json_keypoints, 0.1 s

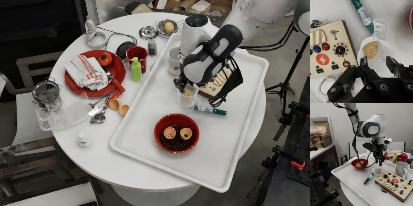R 584 -57 97, 2 0 -100, 34 94 0, 43. Camera 321 713 1148, 26 -51 -82, -89 -45 -1
{"arm": {"points": [582.1, -56.8, 217.1, 573.4, -86.9, 97.0, 594.8, -27.2, 97.2]}}

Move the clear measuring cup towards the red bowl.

{"arm": {"points": [578.4, -56.3, 260.3, 566.9, -86.0, 140.3, 588.6, -26.3, 140.3]}}
